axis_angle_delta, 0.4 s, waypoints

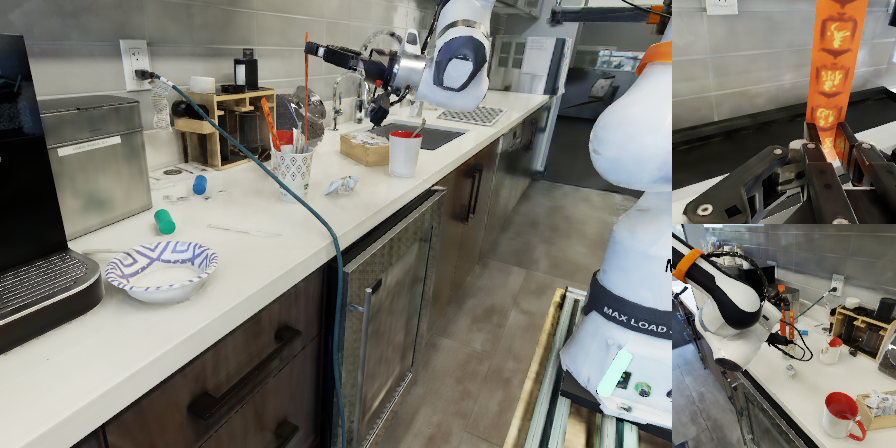R 618 -116 323, 85 49 20, -49 87 -5, 17. Camera 84 636 343, 48 -79 -39, -84 -54 5

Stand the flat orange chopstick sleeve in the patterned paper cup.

position: 0.2 -0.5 -6.4; rotation: 0.67 -0.73 0.11 2.6; gripper: 0.0
